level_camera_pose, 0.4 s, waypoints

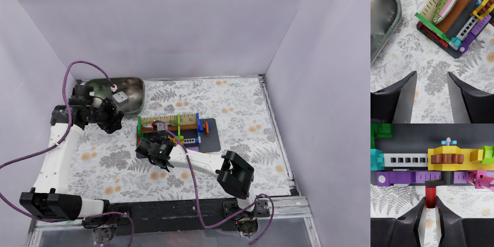R -98 868 334, -8 76 64, 99 1 10, 14. L -274 713 396, 42 78 46, 68 6 -73, 45. Camera 966, 1 88 48, 100 -1 0
R476717333492576564599501510014 L432678349542578546568506427045

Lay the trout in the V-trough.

R472719333493577564600500510000 L431678349542578546568506427047
